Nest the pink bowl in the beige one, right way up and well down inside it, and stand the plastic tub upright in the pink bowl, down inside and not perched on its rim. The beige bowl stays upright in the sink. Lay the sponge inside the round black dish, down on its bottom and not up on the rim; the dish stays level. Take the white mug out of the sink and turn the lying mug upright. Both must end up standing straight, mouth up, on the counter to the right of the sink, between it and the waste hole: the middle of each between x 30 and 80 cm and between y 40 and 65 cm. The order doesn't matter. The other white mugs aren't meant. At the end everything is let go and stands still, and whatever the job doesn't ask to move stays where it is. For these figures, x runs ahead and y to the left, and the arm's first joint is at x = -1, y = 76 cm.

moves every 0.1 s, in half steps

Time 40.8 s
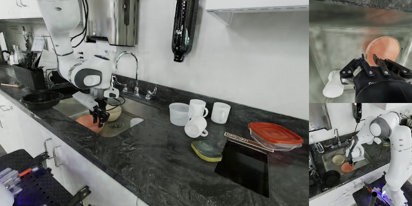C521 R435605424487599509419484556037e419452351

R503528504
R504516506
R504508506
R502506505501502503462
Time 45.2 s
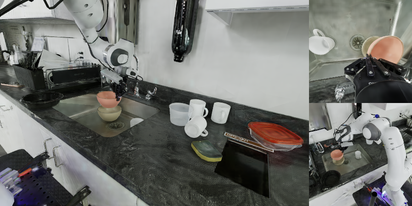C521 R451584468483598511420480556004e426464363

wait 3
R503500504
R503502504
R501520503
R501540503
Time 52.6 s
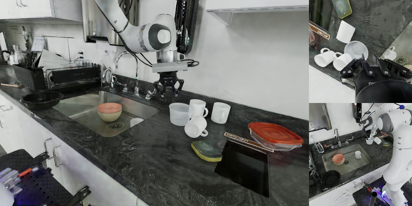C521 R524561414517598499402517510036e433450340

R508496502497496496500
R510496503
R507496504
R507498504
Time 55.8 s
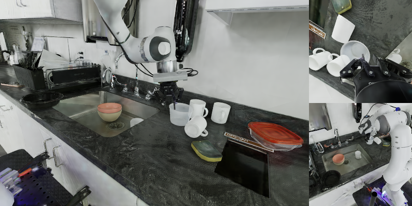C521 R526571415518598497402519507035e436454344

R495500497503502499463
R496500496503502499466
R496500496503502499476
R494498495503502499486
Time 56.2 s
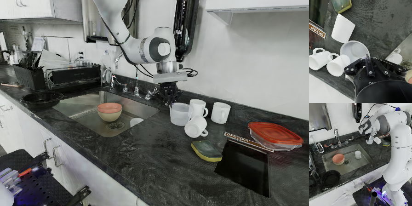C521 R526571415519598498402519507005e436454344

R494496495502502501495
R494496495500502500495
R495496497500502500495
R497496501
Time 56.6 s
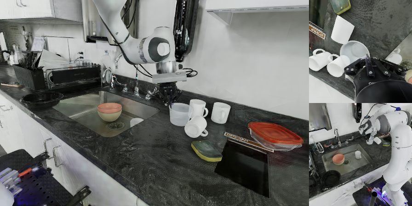C521 R526571414519598498402519508005e436453344

hold
hold
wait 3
R497486501
R495470502
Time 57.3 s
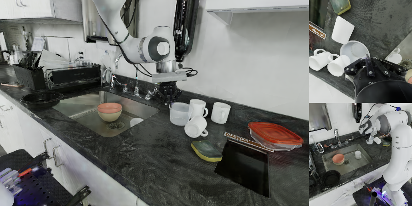C521 R526570415520598499402520508005e435453343

R472462506
R448458510
R398466516
R360474521
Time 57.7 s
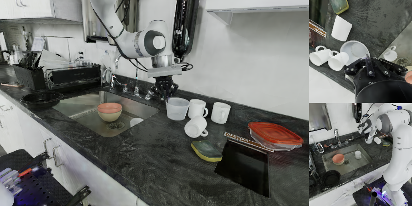C521 R519565418520598500402520508005e431450341

R333486530
R320494537497500501495
R322500543
R326506547
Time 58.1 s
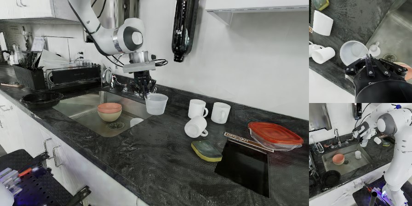C521 R492565427520598500402520508005e422446339

R334508554496502498495
R339510558
R343512563
R346514566
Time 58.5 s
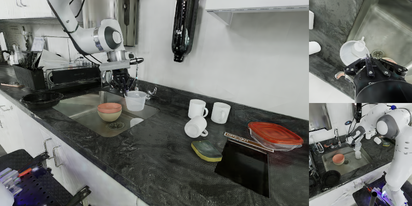C521 R466566437521598500403521507005e416445340

R350516572496502498495
R355520580
R360526593496502496495
R367532605495502497495
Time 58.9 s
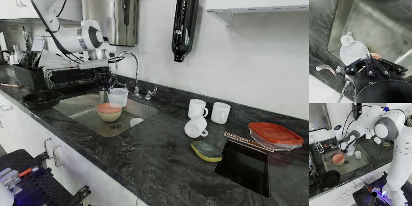C521 R441568447522597501403522507005e411447345

R378540622495502497495
R389546637495504497495
R423550645493504496495
R451554648493504496495
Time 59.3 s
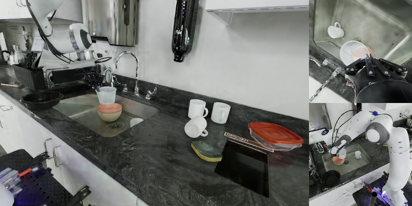C521 R423572464523597501403523507005e408454356

R487552628495504497495
R509548607494502499495
R518536572494502499495
R516524544494502499495
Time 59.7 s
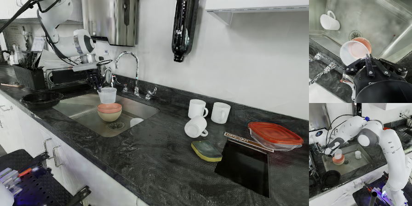C521 R422577477524597500403524508005e408464367

R512514526
R511508514
R509508509
R508508506
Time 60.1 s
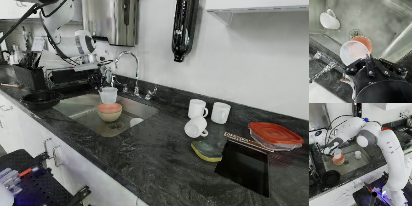C521 R422577479524597499403524509005e408466369

R506510505
R504510504
R501506503
hold
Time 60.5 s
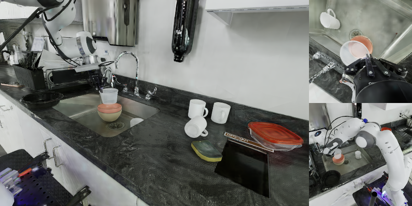C521 R423579480524597498403524508005e408468371

hold
R499496497
R499496497
R497498496
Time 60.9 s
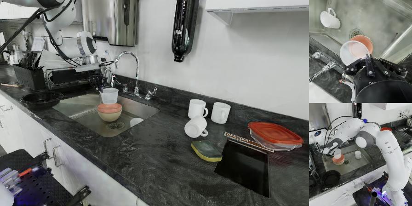C521 R423579480524597498403524508005e408468371

R497498496
R497498496
R497498496
R497498496
R500498496
R500520496
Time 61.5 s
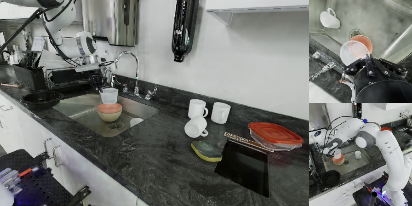C521 R423579480524597498403524508005e408468371

R502544496
R502574496
R502602501
R501604507
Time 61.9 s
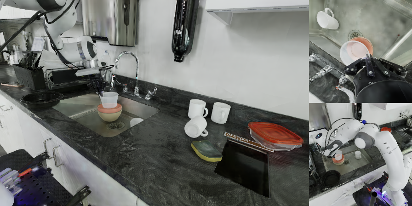C521 R423586478524597496403524507005e408471373

R502594510
R501574512
R502556514505502498495
R501534516506502496495
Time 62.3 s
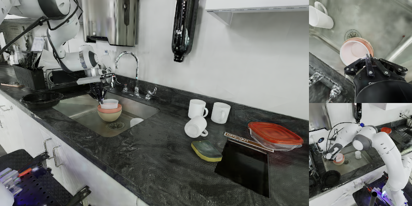C521 R424597477523597495403523506005e409475376

R500520518508502497495
R499512520508502497495
R500510518508502497495
R501510516506502496515
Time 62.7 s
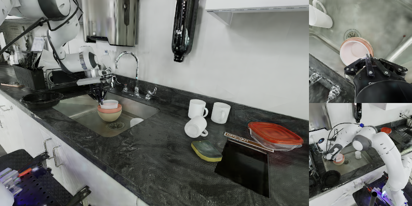C521 R423598477523597495403523506005e409476376

R501510516506502496515
R503510513505502498515
R502510510504502497505
R501506507
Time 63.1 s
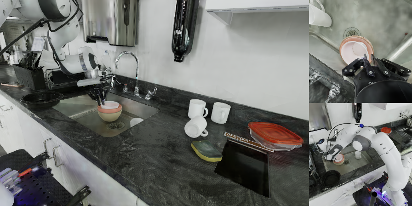C521 R424599479524597498403524507020e409477377

R500502504
hold
hold
hold
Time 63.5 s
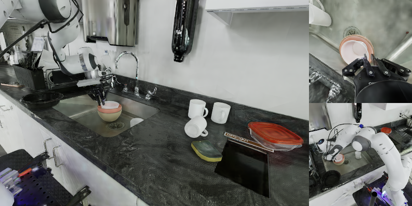C521 R424599480525597498403525508020e408477377

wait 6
R497480496
R493462496
R488442496
R486424493
R491428473
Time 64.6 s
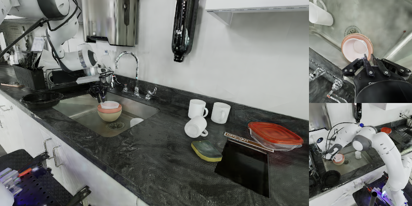C521 R423593481525597499404525508020e408475376

R496440453496502503500
R507458410497504505500
R518472370496504507500
R537480342498506508500
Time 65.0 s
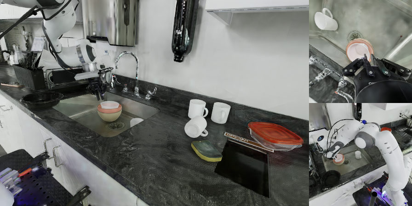C521 R425588473526597497404526508020e408468370

R552484329500508509500
R580488336503512513500
R603492348504516513500
R625496375505518516516
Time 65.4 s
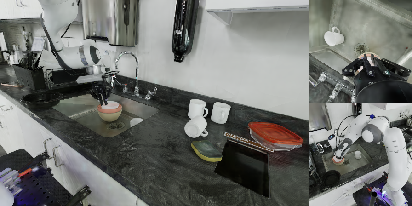C521 R438589454522597495404522516021e413458360

R640502398505518516516
R648506420506518519514
R649512434506516519500
R638514448507514517500
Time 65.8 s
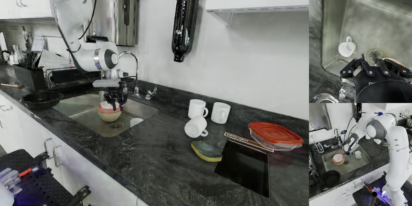C521 R461590441515599495405516527036e421455355

R626516458508514515500
R593518475507510513500
R568516489506506510500
R537512503505500507500
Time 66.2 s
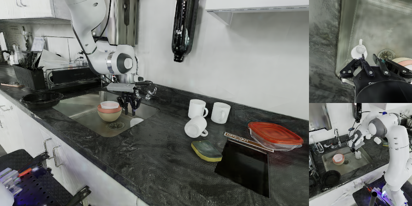C521 R477592435510599495407511534036e428456354

R515508510504498506500
R504504511504496504500
R500502509504496504500
R500500509503496504500
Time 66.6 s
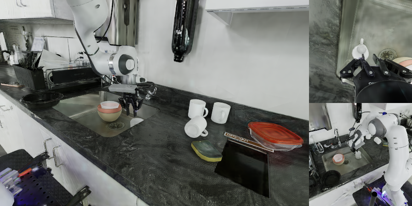C521 R478593435509599496407510535036e429457354

R500500509503496504500
R501500507
R500500504
hold
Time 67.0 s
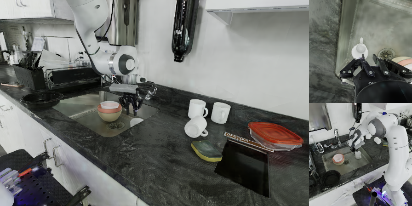C521 R478593436508600497406508533036e429458355

hold
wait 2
R503520499
R503538499
R503558499
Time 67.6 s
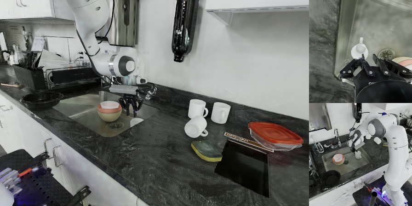C521 R478595437507600497406508533036e430459356

R504568497
R504564497
R504556500
R506534501
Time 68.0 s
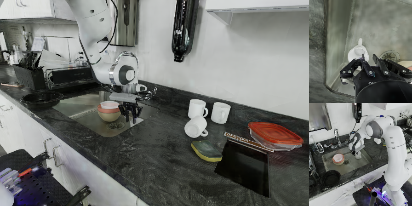C521 R477605436507600497406507533036e432463359

R506516501
R506502501
R506496501
R505496498499502497464
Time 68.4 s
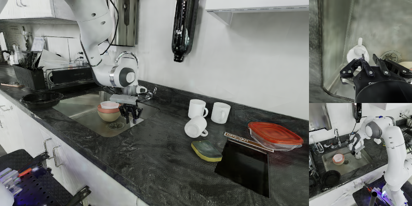C521 R477606437507600497406507533035e433464360

R504498497499502497464
R504498497499502497466
R502498496499502497477
R501498498499500497487
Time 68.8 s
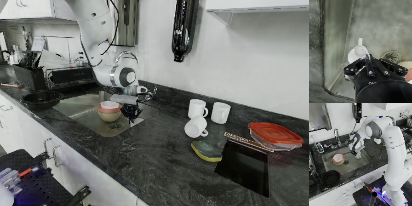C521 R478606437507600497406507533007e433464360

R498498499498500499493
R499498497500502500493
R499498497500502500493
hold
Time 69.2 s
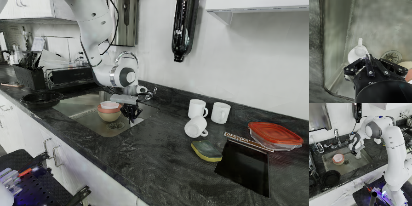C521 R478606437507600497406508533007e433464360

R499480497
R497460496
R494418486
R487380473
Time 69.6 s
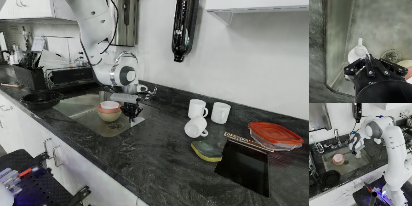C521 R478603437508600498406508534007e432462358

R477342457
R467318441
R462312425
R461314413
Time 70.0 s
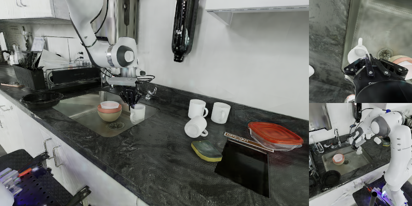C521 R478580432510599497407510535007e425451347

R472340399
R487366388500496504493
R512406374502494505493
R530438365502494505493
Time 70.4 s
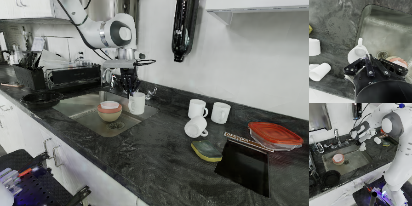C521 R479562419510599496407511536007e418442331

R550472355501494507493
R562494350501494507493
R565500361504494506493
R564500378504494504493
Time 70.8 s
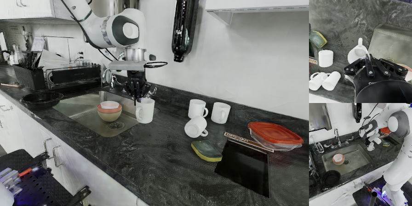C521 R490562396508599494407510536007e416439322

R548494412507494504493
R535488439508492502493
R514484471508492502493
R502482492508492502493
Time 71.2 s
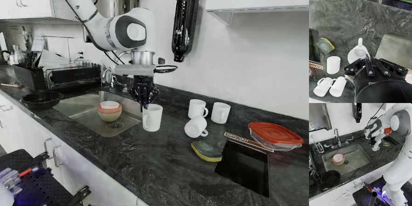C521 R496563386508600494407509536007e416439319

R496482503508492502493
R495484506506492501493
R495484506506494501493
R495484506506494501493
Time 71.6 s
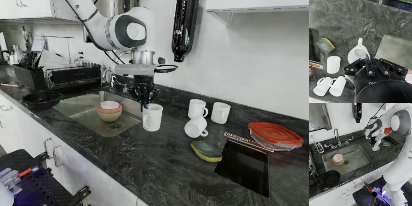C521 R496562386507600494407509535007e416439319

R496486504506494501493
R496490503504496500493
R498494499
hold
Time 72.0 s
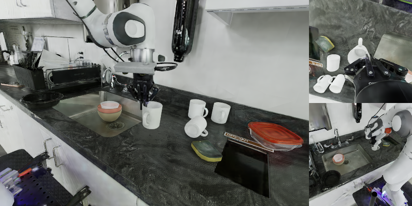C521 R495561386507600497406508533007e414438317

hold
R502504501
R501504503
R501502503
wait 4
R502516501
R502528501
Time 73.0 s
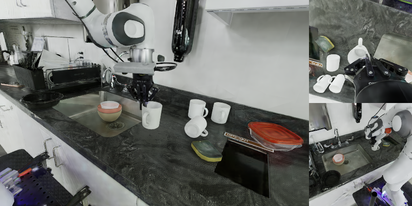C521 R495561386508600497406508533007e414438317

R502538501
R503542499
R503540499
R503536499
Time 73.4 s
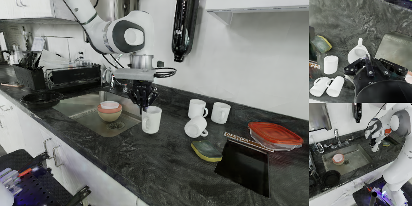C521 R495566386507600497406508533007e416439320

R502524501
R502514501
R502506501
hold
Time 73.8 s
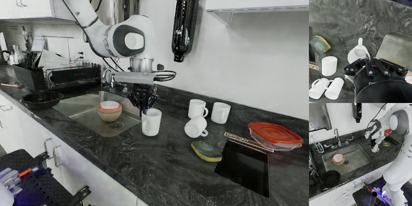C521 R495569386507600497406508533007e418439321

R500502500500502500521
R500502500500500500521
R500502500500500500520
R498504499500500500511
